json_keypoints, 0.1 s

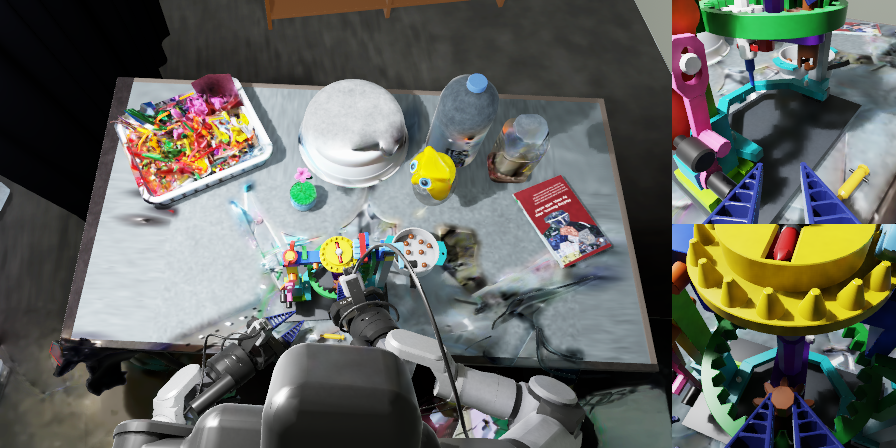R 395 -31 185, 73 39 -56, 47 -88 0, 14. L 334 74 90, 69 -69 -21, -71 -71 1, 29. Camera 39 -12 1326, 40 0 -91, 5 -100 2
{"right": {"points": [307.2, -77.9, 252.2, 387.0, -16.0, 185.1, 403.0, -46.2, 185.2]}, "left": {"points": [251.2, 156.9, 115.4, 316.6, 56.3, 90.6, 351.2, 90.8, 90.3]}}

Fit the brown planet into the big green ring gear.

{"right": {"points": [307.1, -77.7, 252.2, 390.2, -22.2, 185.1, 399.7, -39.8, 185.2]}, "left": {"points": [252.3, 160.0, 109.8, 317.4, 59.1, 84.8, 352.8, 94.4, 84.7]}}
